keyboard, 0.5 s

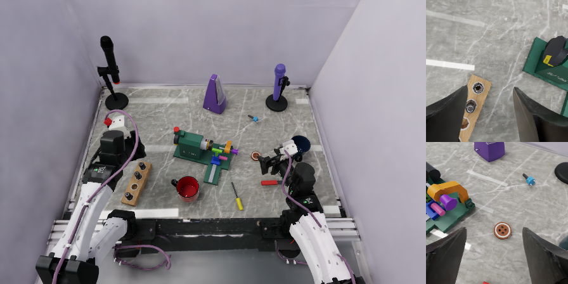R 242 800 419, -40 17 90, 91 -6 41, 73. L -270 773 426, -2 58 82, 97 -18 15, 59. Camera 978, 3 86 51, 100 -3 0

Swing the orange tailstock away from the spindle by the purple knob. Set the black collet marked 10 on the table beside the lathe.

R> a19 f16 w5 i5 q9 l9 x10 L> a8 f53 s22 k13 q2 j2 x13
